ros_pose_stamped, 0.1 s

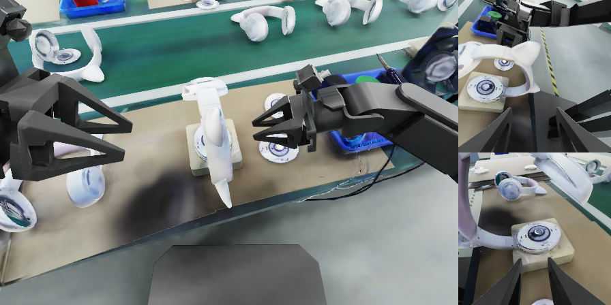R 447 -30 89, -1 94 -33, 100 1 -1, 29. L 348 152 208, 3 -89 -45, -93 -18 31, 49. Base. Camera 220 27 397, 50 0 -87, 0 -100 0
right_pose: {position: {x: 0.4471, y: -0.0301, z: 0.0889}, orientation: {x: -0.578, y: -0.576, z: -0.403, w: 0.414}}
right_gripper: {position: 0.0289}
left_pose: {position: {x: 0.3479, y: 0.1523, z: 0.2075}, orientation: {x: 0.707, y: -0.478, z: 0.305, w: 0.424}}
left_gripper: {position: 0.0488}
base: {forward: 0.0000, left: 0.0000, turn_left: 0.000}

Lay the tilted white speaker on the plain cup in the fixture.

right_pose: {position: {x: 0.4472, y: -0.0355, z: 0.0914}, orientation: {x: -0.578, y: -0.576, z: -0.403, w: 0.413}}
right_gripper: {position: 0.0292}
left_pose: {position: {x: 0.3478, y: 0.1523, z: 0.2075}, orientation: {x: 0.707, y: -0.477, z: 0.304, w: 0.425}}
left_gripper: {position: 0.0501}
base: {forward: -0.0002, left: -0.0002, turn_left: 0.000}
